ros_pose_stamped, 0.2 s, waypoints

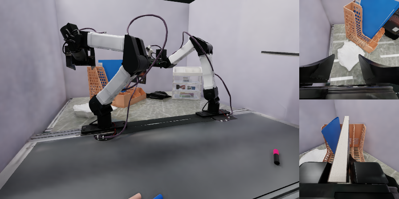R 448 24 276, 70 71 6, 71 -70 0, 12. L 230 392 282, 95 -6 -30, -7 -100 0, 86. Camera -677 316 307, 92 -31 -24, -32 -95 0
right_pose: {position: {x: 0.4480, y: 0.0243, z: 0.2762}, orientation: {x: -0.631, y: -0.266, z: -0.673, w: 0.281}}
right_gripper: {position: 0.0124}
left_pose: {position: {x: 0.2304, y: 0.3917, z: 0.2815}, orientation: {x: 0.807, y: -0.028, z: 0.589, w: 0.019}}
left_gripper: {position: 0.0862}

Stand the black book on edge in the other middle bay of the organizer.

right_pose: {position: {x: 0.4726, y: 0.0488, z: 0.2694}, orientation: {x: -0.641, y: -0.269, z: -0.663, w: 0.278}}
right_gripper: {position: 0.0000}
left_pose: {position: {x: 0.2305, y: 0.3918, z: 0.2816}, orientation: {x: 0.807, y: -0.029, z: 0.590, w: 0.019}}
left_gripper: {position: 0.0865}
